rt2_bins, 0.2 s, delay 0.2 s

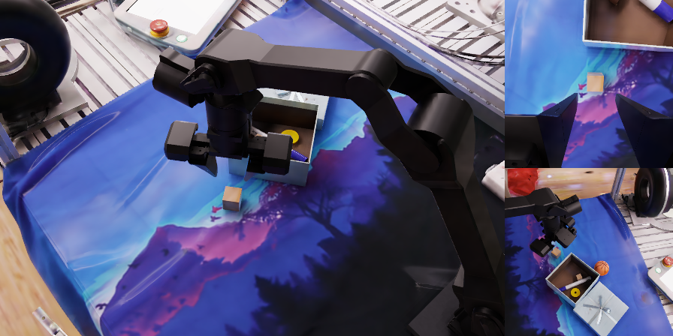R 409 126 93, 4 -4 -100, -76 -65 0, 46. Camera 46 397 711, 45 -40 -80, -64 -76 1

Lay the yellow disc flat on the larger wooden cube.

0 147 84 129 128 127 120 115
